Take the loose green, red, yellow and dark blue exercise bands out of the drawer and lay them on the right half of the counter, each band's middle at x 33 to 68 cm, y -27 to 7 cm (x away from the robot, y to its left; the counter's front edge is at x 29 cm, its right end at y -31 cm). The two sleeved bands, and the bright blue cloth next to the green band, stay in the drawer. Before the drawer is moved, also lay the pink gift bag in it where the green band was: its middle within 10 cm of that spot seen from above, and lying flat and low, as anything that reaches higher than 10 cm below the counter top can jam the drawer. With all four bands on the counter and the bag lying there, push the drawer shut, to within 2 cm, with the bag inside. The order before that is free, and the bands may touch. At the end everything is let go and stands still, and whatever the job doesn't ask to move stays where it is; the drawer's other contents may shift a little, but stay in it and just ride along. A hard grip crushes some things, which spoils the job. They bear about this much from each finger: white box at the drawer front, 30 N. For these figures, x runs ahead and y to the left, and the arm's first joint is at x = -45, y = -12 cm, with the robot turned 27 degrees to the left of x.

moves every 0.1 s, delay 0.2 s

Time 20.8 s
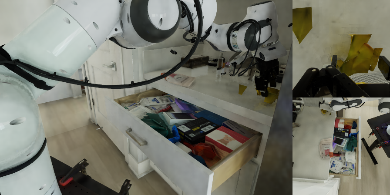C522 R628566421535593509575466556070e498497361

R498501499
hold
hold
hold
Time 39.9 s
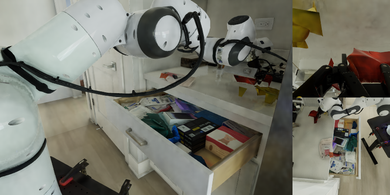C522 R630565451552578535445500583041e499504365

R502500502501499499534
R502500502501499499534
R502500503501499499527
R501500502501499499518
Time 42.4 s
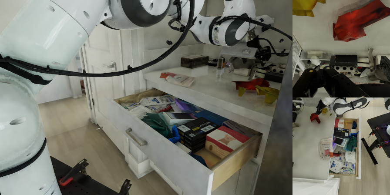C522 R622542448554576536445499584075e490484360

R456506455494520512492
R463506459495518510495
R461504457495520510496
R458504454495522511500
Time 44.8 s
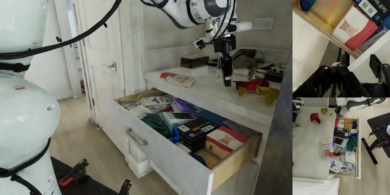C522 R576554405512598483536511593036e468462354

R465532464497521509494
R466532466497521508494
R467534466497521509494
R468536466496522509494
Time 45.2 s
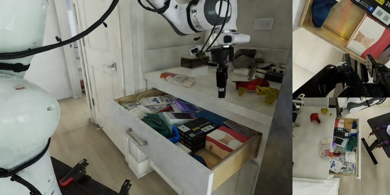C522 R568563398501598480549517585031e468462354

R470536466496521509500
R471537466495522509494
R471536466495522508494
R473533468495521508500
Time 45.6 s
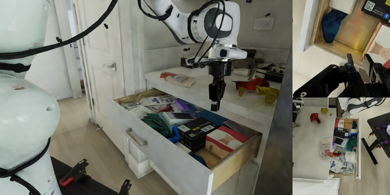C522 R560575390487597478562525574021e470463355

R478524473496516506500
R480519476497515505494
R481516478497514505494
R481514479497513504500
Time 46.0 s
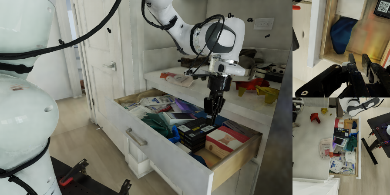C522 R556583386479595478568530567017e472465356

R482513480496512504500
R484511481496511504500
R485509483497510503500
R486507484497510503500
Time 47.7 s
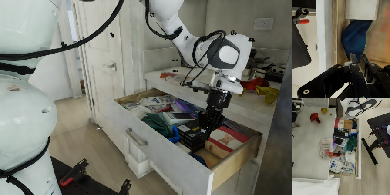C522 R550592378469592478576538552012e474467357

R498496500
R499497501
hold
hold
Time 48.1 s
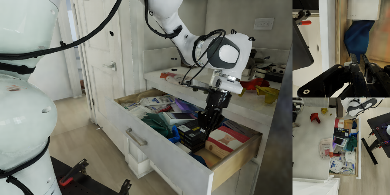C522 R549591378468593479577538552012e474466356

hold
hold
R496515497
R491529493
R489538491
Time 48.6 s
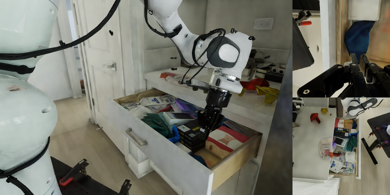C522 R548591378468592479576538552012e474466356

R490545491
R493545492
R495541494
R498536496
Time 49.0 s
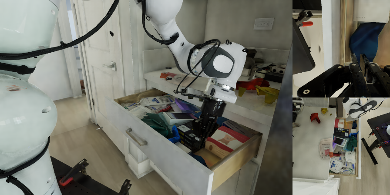C522 R543600375467592478576540551012e474467357

R501531497
R502526498
R504521499
R506519500502499499500
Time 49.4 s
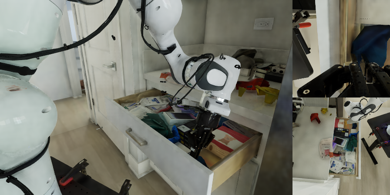C522 R540608373467592477577540550012e475469359

R507518500503499499500
R507518500503498499500
R507519500502498499500
R507519500
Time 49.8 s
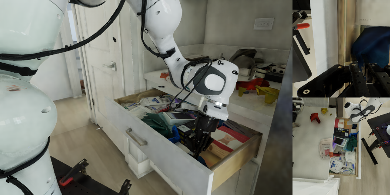C522 R540612373468592477577540550012e476470360

R507518500
R507516500
R507515500
R507514500
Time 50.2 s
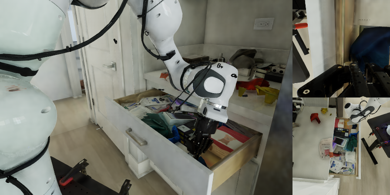C522 R540613373468592477577539550012e477471361

R507514500
R507513500
R506511500
R506509500
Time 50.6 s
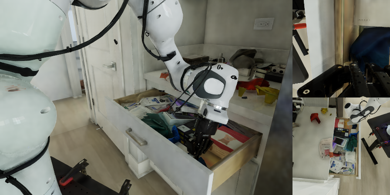C522 R540614373467592478576539551012e477471361

R506509500
R506509500
R506509500
R506509500
R506509500
R506509500
R506509500
R506509500
R506509500
R508508501500500498507
R510508503500500498507
R513507504500500499520
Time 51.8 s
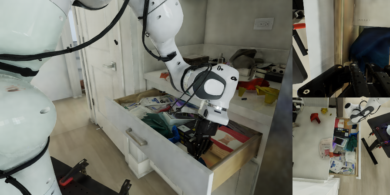C522 R540614373467592479576539552013e477471361

R513509504500500499514
R514509505500499498528
R512512504500499498518
R513514504500499497533
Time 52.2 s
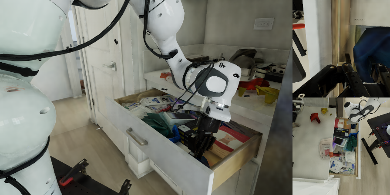C522 R542612375468593480577537552033e477471360

R512517504500499497525
R511520503500500498532
R509521502499500499523
R504524499499500500521
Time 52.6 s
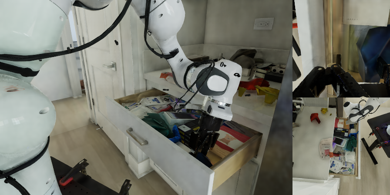C522 R546613377472594482578534553066e478473361

R501524497498499501512
R499519496
R498515496
R497512496
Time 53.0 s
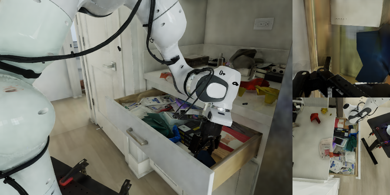C522 R548619378473594481578533553088e480476363

R500509499
R500505500
hold
R501497501
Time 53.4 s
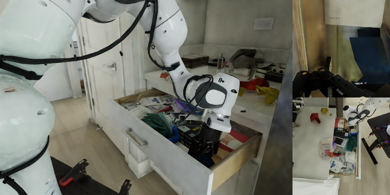C522 R547624377472594480578534553087e482479365

R501495501
R501494501
R503493502501500501460
R505491504501500501460
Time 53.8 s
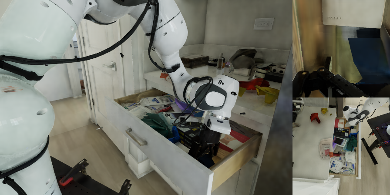C522 R547625377472594480578534553087e483480365

R504491504500501501460
R502493503500501501460
R501494503500500501460
R500495503500500501460
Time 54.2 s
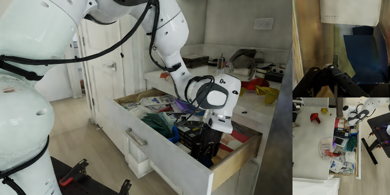C522 R548624377472594480578534553064e483480365

R500495502500500501460
R500495502500500501460
R499496501
R499497501
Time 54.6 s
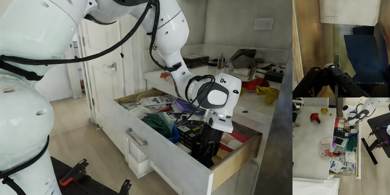C522 R548624377472594481577534553064e483480365

R499498500
R499498500
hold
hold
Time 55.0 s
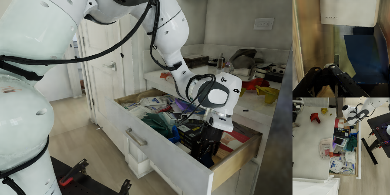C522 R548623378471594481577535553064e483480365

R502486501
R505474503
R507463504
R508456503
R509446502
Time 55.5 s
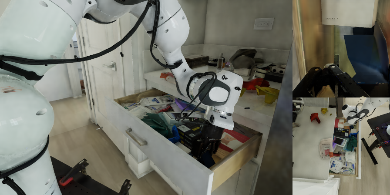C522 R549617380470594482577535553064e482477363

R509438502
R509433504497498498490
R509432506497497497490
R510436509498491495490
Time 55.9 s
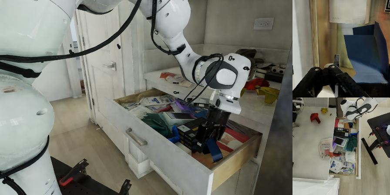C522 R552603381470594483576534555064e479472360

R510440511500486494490
R510444512501481493490
R510445513502478493490
R507462508500483494490
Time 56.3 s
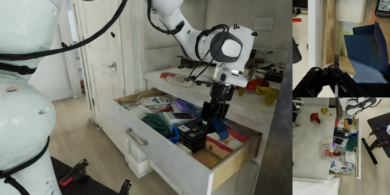C522 R556584386475595483571530563064e474466355

R503478503499490496490
R501493498498495498490
R500501496497496499490
R500503495497497499490
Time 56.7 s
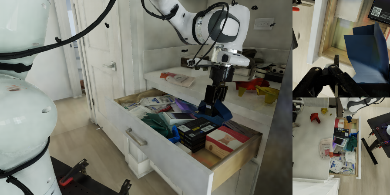C522 R558573389481597483564525572064e470462352

R501503495497497498490
R500503497497498499490
R500503499
R500502500
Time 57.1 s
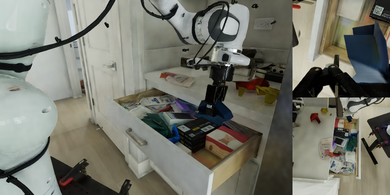C522 R558574388482596481563526573064e470462352

R501502499
R502501499
R502501499
hold
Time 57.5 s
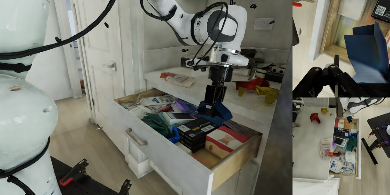C522 R557574388482596480562527574064e470462353

hold
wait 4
R509489510501493497490
R517478519500484495490
R524468528500477494490
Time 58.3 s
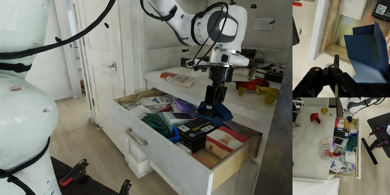C522 R559573388484596479561526575064e470462353

R526462533500474494490
R527461533500472495490
R528462531500472496490
R529466530499472496490
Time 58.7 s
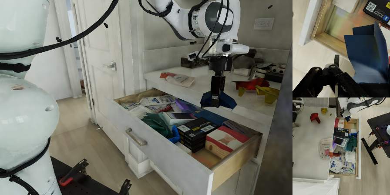C522 R565564397496597477545522587064e469462354

R531470530498472496490
R534478531498472496490
R537484532498472496490
R531492524498479497490
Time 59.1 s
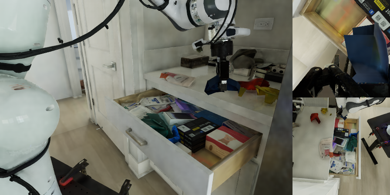C522 R573554406508597478521520596063e469464356

R535498524498480497490
R539501526499479496490
R536502524499481497490
R538503526499480497490
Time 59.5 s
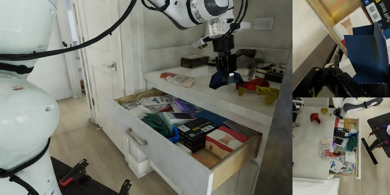C522 R582552414518596479499521598063e473468360

R541503528499479496490
R537502525500481496490
R539502527500480496490
R541502529500479496490
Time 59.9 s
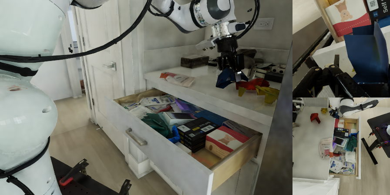C522 R590553420524595482484522596063e476473363

R537502525500481497460
R540504527500480496460
R542506529500478496462
R500500500500500500471
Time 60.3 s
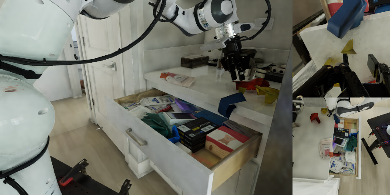C522 R599553427531594487467523592029e481479366

R500500500500500500481
R495497497500501501490
R496495498
R497495497
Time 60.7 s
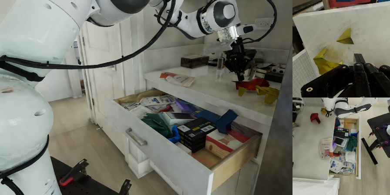C522 R602555430533594488463524590000e483482367

R497496496
R497496496
R497496496
R497496496
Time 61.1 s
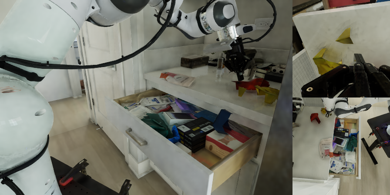C522 R602555430533594489463524590000e483482367

R496498497
R496500497
R497502497
R498502498
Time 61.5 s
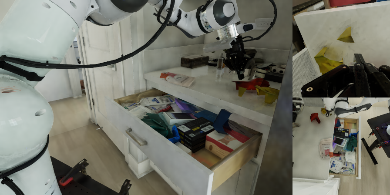C522 R602553430533594488463524590000e483481366

R499501499
hold
hold
hold
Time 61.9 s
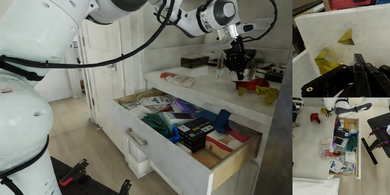C522 R601554429532594488462524589000e483481366

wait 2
R491503490504495502540
R481506479508489504540
R482505480509490504540
R474506474512488506540
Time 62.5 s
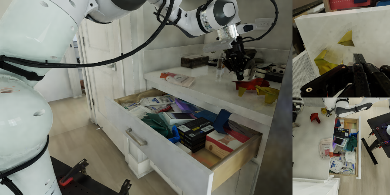C522 R600555428532594490458523588011e482478364

R468506473515485507540
R472506480513488506540
R471508476514488506540
R471510475515486506540
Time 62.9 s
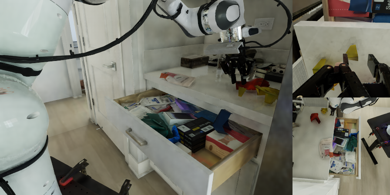C522 R594557420526597503445512583047e478469355

R472520475516485507532
R476526474515485506523
R483526479513489504515
R490526486511492502506
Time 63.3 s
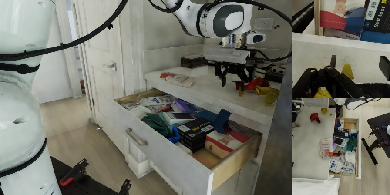C522 R584563412514597520430495571085e476463346

R495523492509495501500
R499521496508496501500
R502517497507498500500
R506515498506499500500
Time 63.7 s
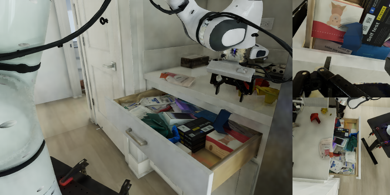C522 R580569409508596527424489565087e476461343

R509513498506500500500
R511513499505501500500
R512513499505501499500
R512514499505502499500
